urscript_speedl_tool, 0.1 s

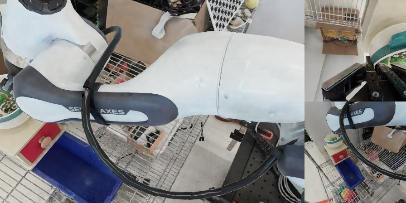R -332 533 403, -51 84 19, -33 1 -94, 6. Camera 847, 0 84 54, 100 0 0

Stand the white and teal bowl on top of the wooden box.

speedl(in_tool([-0.004, 0.001, -0.002, 0.00, 0.00, 0.00]), a=5)
rq_move(254)
